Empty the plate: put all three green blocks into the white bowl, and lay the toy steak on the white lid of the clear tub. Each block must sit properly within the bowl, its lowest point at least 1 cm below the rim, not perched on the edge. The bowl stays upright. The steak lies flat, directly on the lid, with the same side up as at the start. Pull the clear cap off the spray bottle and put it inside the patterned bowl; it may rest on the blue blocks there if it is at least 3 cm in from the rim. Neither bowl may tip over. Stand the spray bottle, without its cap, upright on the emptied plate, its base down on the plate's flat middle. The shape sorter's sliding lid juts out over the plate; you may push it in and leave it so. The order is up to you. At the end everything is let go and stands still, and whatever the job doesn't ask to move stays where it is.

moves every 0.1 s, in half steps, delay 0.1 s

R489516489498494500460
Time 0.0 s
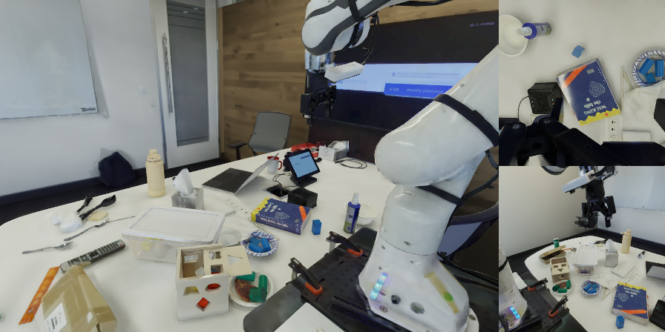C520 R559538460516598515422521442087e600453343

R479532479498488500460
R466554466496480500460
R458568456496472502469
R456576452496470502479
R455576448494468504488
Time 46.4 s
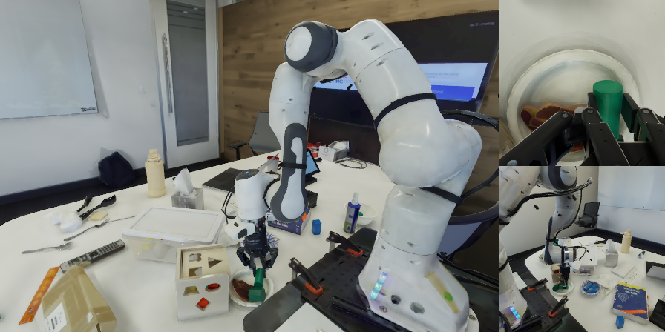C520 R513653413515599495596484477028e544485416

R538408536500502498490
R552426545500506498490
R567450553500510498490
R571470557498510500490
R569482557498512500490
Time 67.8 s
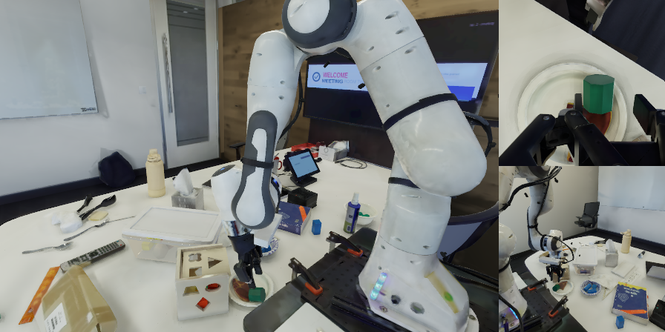C520 R509644395530595491462503407053e531476389

hold
R504520502
R510538503
R512554501
R512564501
R506566502
R500562502
R496556504
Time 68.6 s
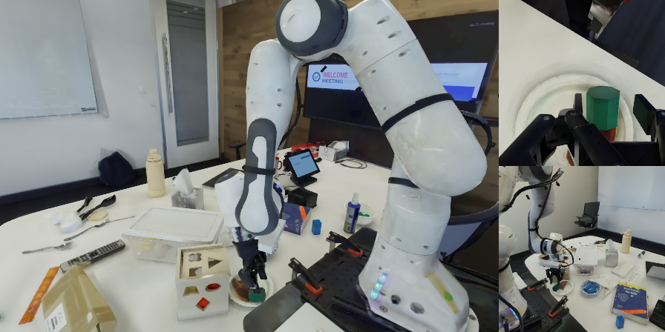C520 R513650394531594490462502408053e528479390

R492550504
R492546506
R492544506
R492542506
R492540504
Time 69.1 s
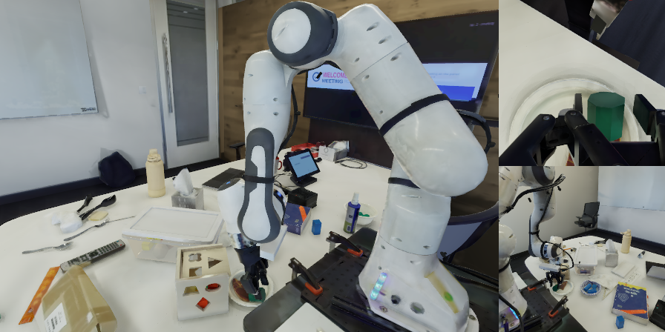C520 R514654394531594489462502408053e526483391

R490534504
R488530505
R488526507
R488524507
R488524507
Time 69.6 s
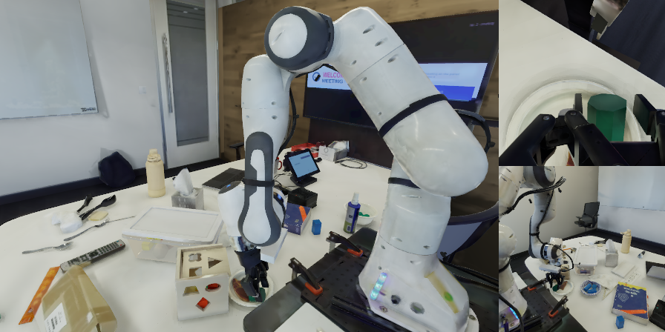C520 R515655394531594489462502408053e524485391

R488524507
R490522504
R494516504
R498510502
hold
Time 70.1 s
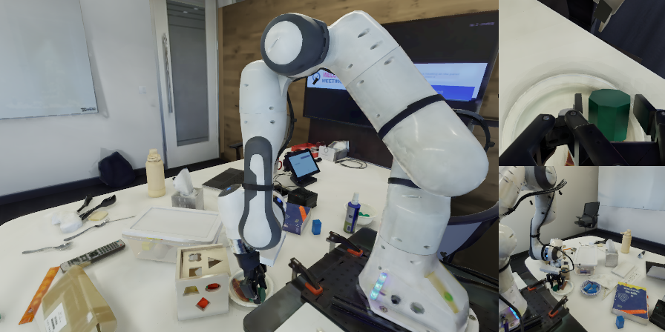C520 R513658395530595491463502407053e523487392

hold
R500494500
R500494500
R500494500
R500494500
R500494500
R500494500
R500494500
R500494500
R502496498
R504496498
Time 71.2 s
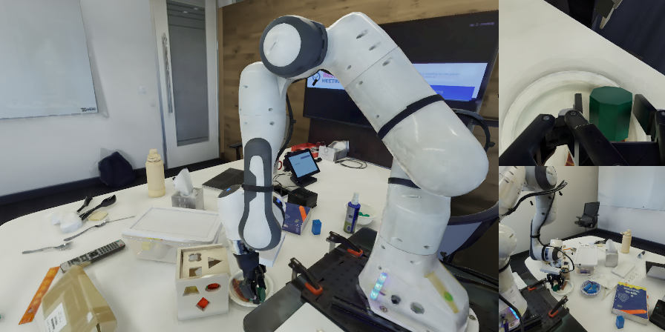C520 R513659395529595491463503407053e522488392

R504498498
R506498498
R506498498
R504498498
hold
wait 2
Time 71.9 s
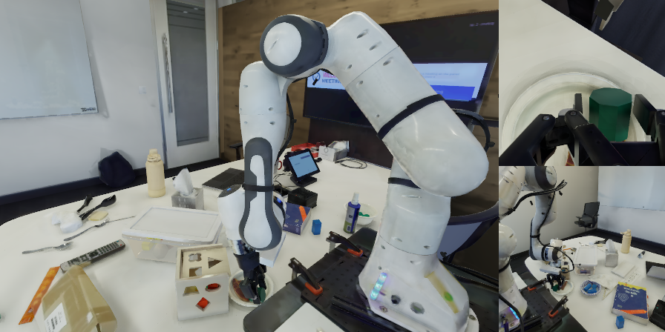C520 R513658395529595491463503407053e523487392

R500500500500500500460
R500500500500500500460
R500500500500500500460
R500500500500500500460
R500500500500500500460
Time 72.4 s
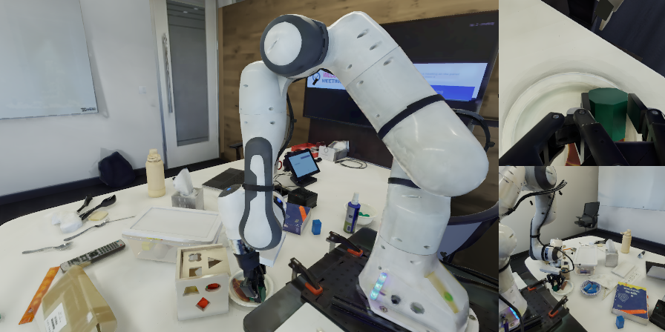C520 R513658395529595491463503407041e523487392

R500500500500500500460
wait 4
R494476502
R488454507
R485428513
R481408515
R491402526
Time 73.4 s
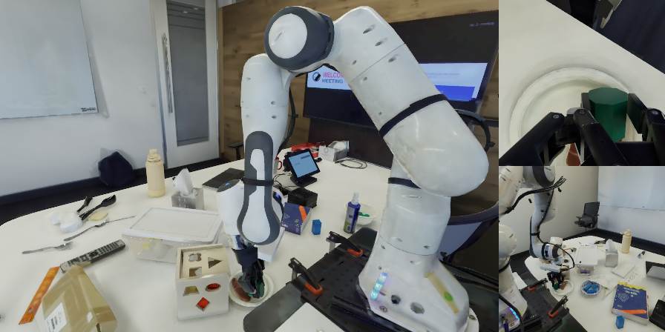C520 R511654396529595492463503407041e525483391

R502404536498498500490
R525424553496494502490
R541444564494488504490
R556468571494486504490
R564484577496484504490
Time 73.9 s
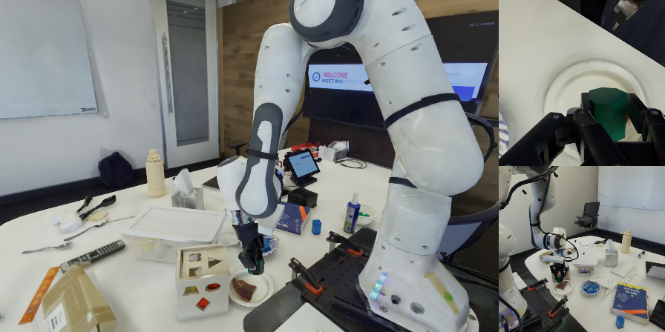C520 R514639406528596493464503407041e537472391

R564494579496484506490
R560498579496484508490
R554500579497484510490
R552500580498484510490
R552500582498482510490
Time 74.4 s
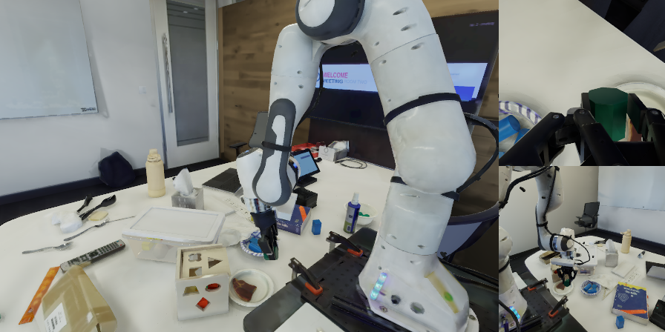C520 R525638418529596493470502405041e543470396

R550500580498482510490
R550500580499484512490
R550500582499484512490
R550500584499484512490
R550500586500482510490
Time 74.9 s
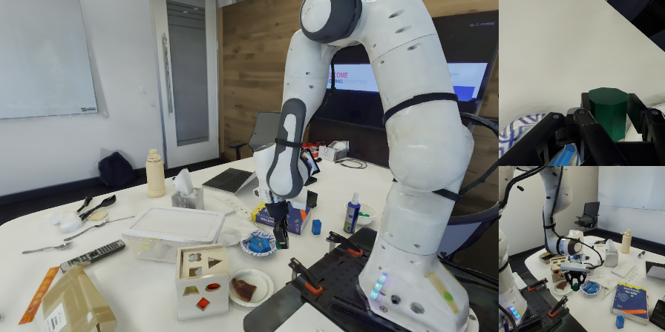C520 R536638432526596494476500403041e548470402

R548500588500482510490
R547502590500482510490
R547502592500482510490
R549504594500484510490
R551506596500484510490
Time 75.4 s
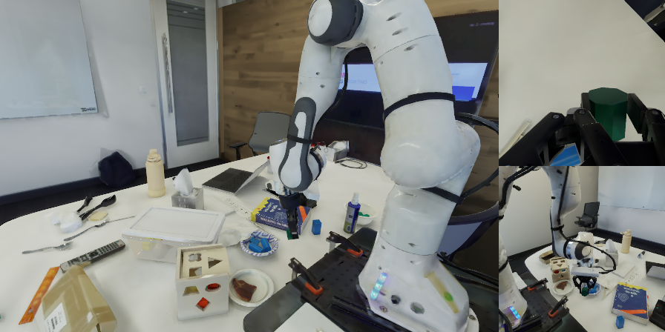C520 R547637445524597495483499401041e556470408

R551510596500482510490
R551512594500482510490
R547516594500482510490
R545518592500482510490
R545520592500482510490
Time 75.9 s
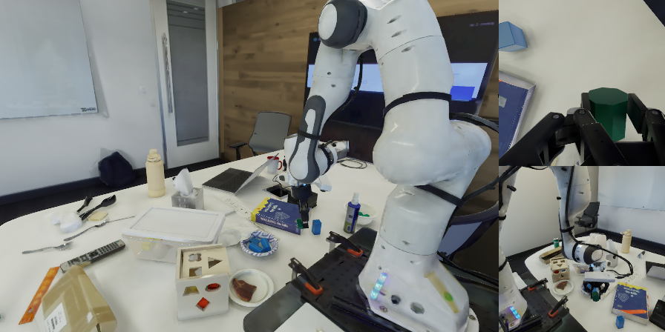C520 R560635461520598496490498401041e565471414

R547522594500482510490
R547522594500482510490
R549522594498482508490
R549522594498482508490
R549522592498482508490
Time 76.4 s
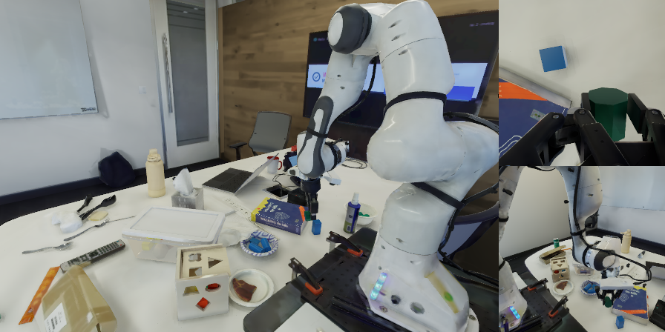C520 R570635476517599499498499400041e574473419

R551522592496482506490
R551522590496484506490
R551522590496484508490
R549522590496484508490
R549524590496484508490
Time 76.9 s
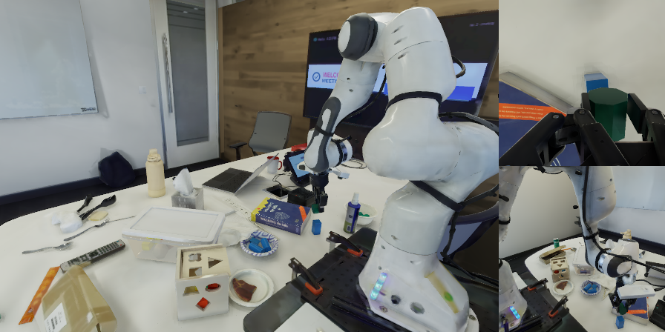C520 R581634489515599500505499400041e582477423

R547524590497486510490
R545526590497486510490
R545526590495486510490
R545528590495486510490
R547528590497486512490
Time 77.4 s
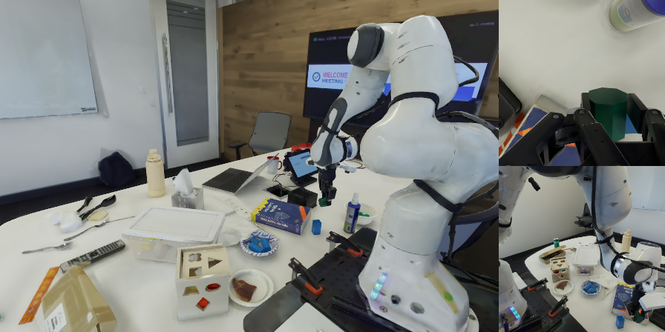C520 R592634503514599501512499401041e590481427

R547530590497486512490
R552530586497484514490
R554532581497484514490
R560532575497484514490
R564532571497486514490
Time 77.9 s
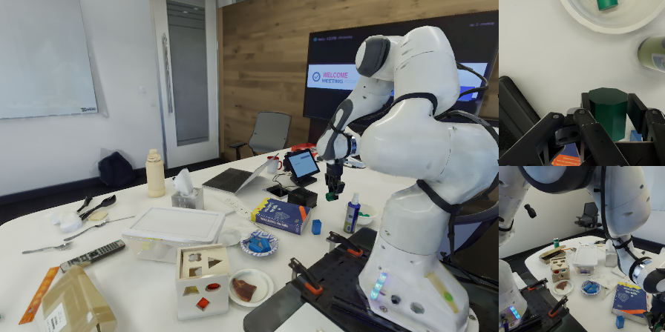C520 R606633517511599501521498402041e599489431

R567532561497486514490
R571534555499486514490
R574534538499486514490
R577534526499486514490
R579536514499486516490
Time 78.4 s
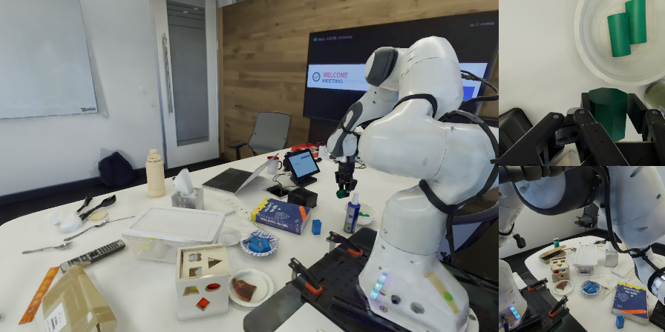C520 R620634524509600500527498404041e607495432

R575536508499486516490
R548534508499490514490
R540536508499490514490
R530538508499490514490
R527540511501492514490
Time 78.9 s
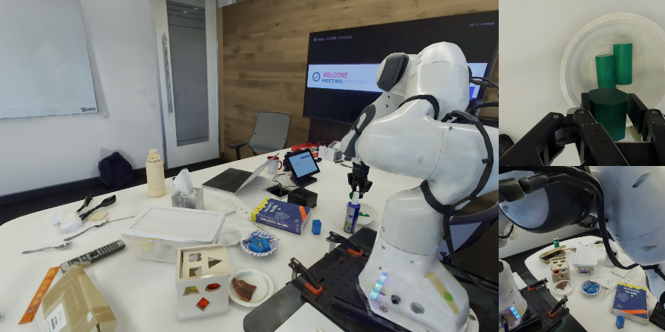C520 R636635523506600499534497406041e616499431

R522538509501492514490
R518540509501494512490
R514538509501494512490
R508538510501494512490
R506536510501494512490
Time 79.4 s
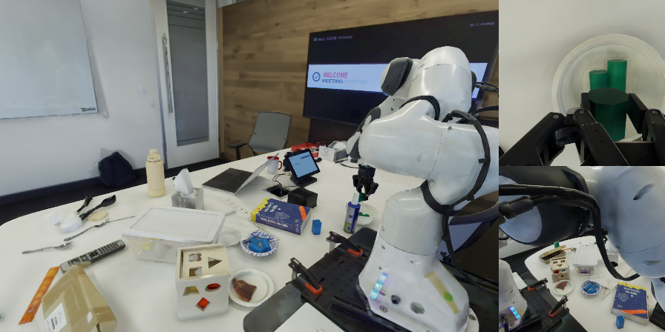C520 R642638523505600499536498407041e619502431

R504536508501496512490
R506536508501496512490
R504534508501496512490
R498532508501496512490
R494530508501496512490
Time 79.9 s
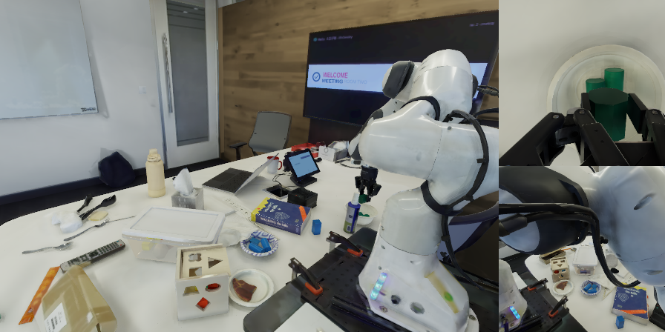C520 R645639523505600499537498407041e620503431

R490528508501498512490
R488526509501498512490
R488526509500498510490
R488526509500498510490
R492524506500498508490
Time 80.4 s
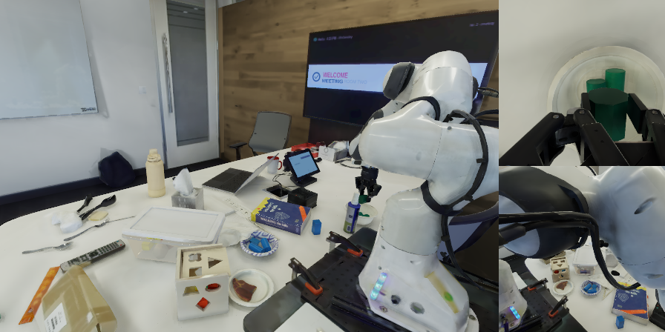C520 R644640523502600499538498407041e621505431

R496518504502498506490
R498510504
hold
R500496502
R498494502
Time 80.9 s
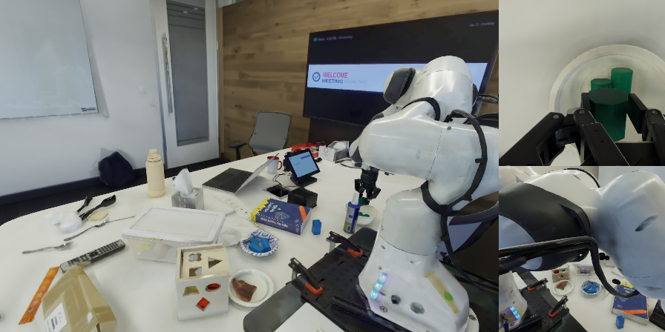C520 R644643524499600500539500408040e622508431

R498496500
R500496498
R500496498
R502496498
R502496498
R500496498
R500496498
R500498498
R500498496
R500498496
R500500494
R500500496
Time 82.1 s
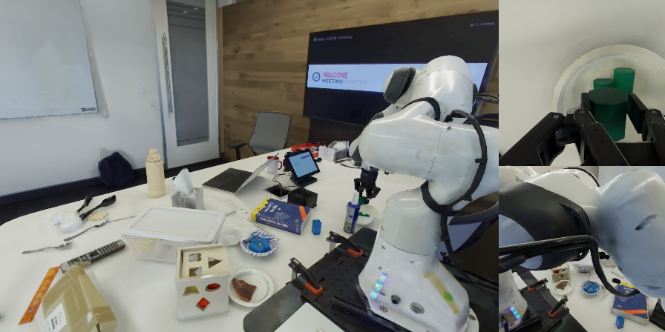C520 R643643524499600500539501408040e622507431

R502500496
hold
hold
hold
hold
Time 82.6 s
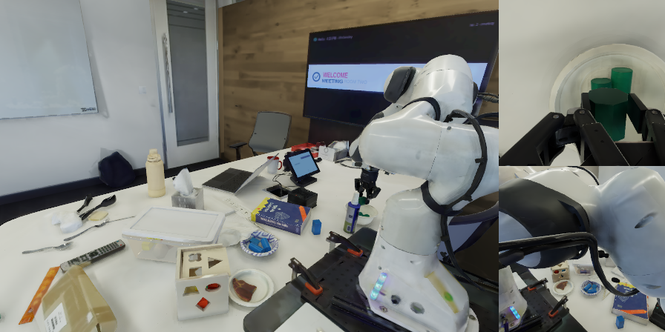C520 R644643523500600500539500408040e622507431

hold
R495512484
R493520472
R492524462
R492528468
R495526478
R497524488
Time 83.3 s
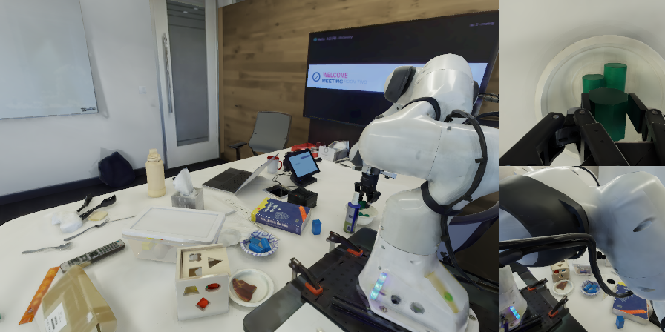C520 R643647519500600500539500408040e622506431

R500522496
R500522500
R500524504
R500528506
R500528508
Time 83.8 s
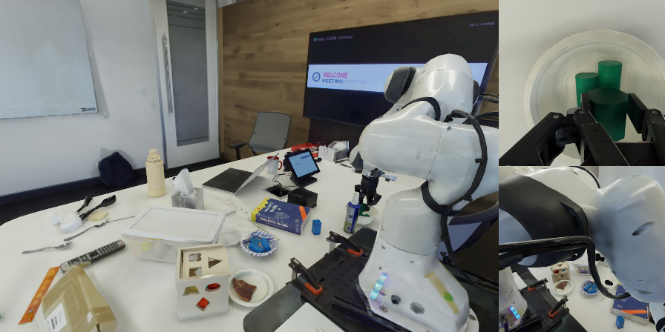C520 R642649517499600500539500408040e623507431

R500526508
R500522510
R503520512
R503518512500502500514
R503516512500502498512
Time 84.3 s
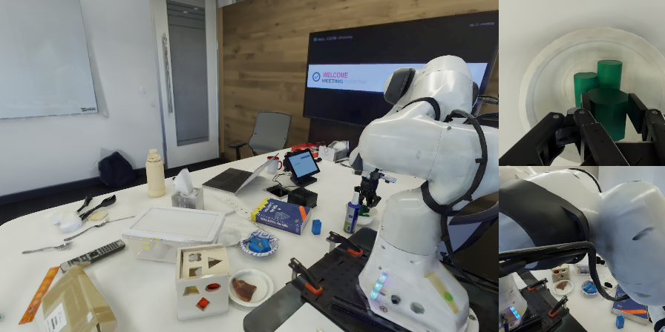C520 R642650516499600500539500408040e623508431

R503516514500502498512
R503516514500502498507
R503514512
R504512510
R504508506
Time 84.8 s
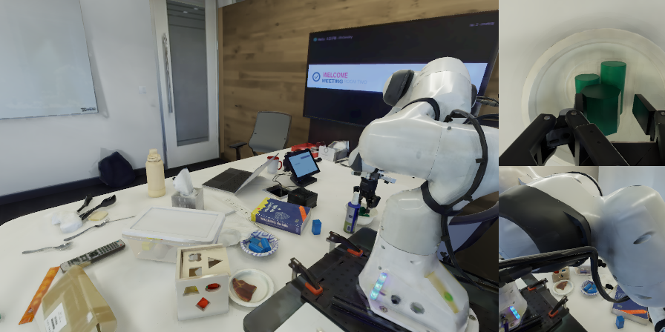C520 R642652518500600500538500408052e622509432

R504502502
hold
R500496498
R498496496
R498496494
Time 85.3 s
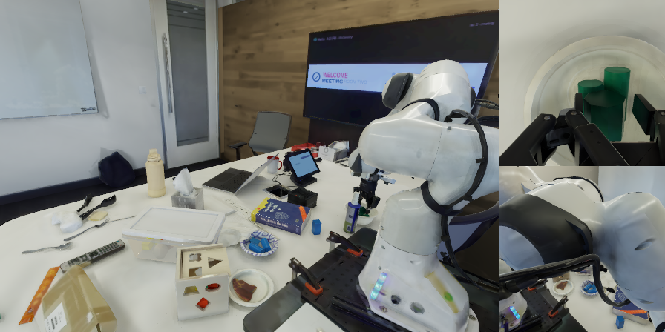C520 R643653519500600500538500408052e623511432

R498496494
R498496494
R498496494
R498496496
R498496498
R498496498
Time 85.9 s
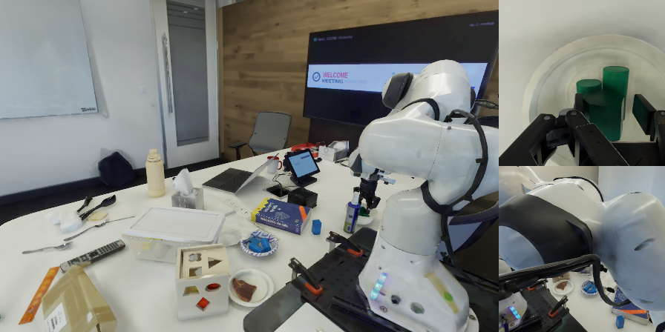C520 R643653518500600500538500408052e623511432

R498496498
R498496498
R498496498
R498496498
hold
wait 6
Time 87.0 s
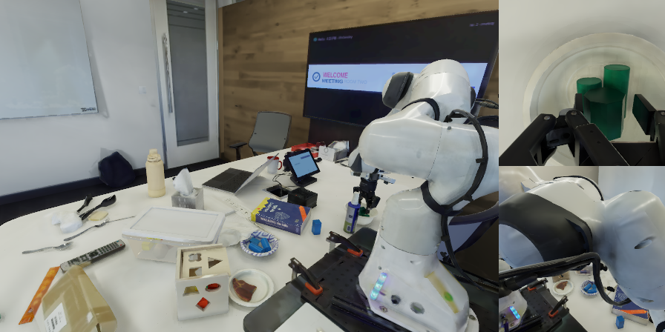C520 R642653518500600499538499408052e622510432

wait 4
R498478502
R496454502
R480432507
R464420510
R441432513
